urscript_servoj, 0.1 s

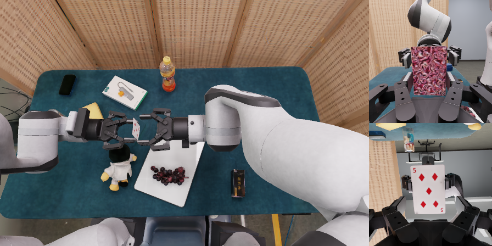R joints -7 10 30 -143 101 105 -16, 367 149 260, -10 99 -5, -99 -10 4, 80. L joints 30 12 0 -146 -66 81 115, 366 184 236, 7 -100 0, -100 -7 0, 52. Camera 169 -7 878, 35 3 -93, 10 -100 1
servoj([-0.1165, 0.1708, 0.5189, -2.4992, 1.7683, 1.8309, -0.2844]) # right
rq_move(16) # right
servoj([0.5280, 0.2085, -0.0027, -2.5482, -1.1485, 1.4070, 2.0079]) # left
rq_move(98) # left

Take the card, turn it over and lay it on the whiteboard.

servoj([-0.1066, 0.1831, 0.5361, -2.4987, 1.8399, 1.8092, -0.3457]) # right
rq_move(15) # right
rq_move(219) # left
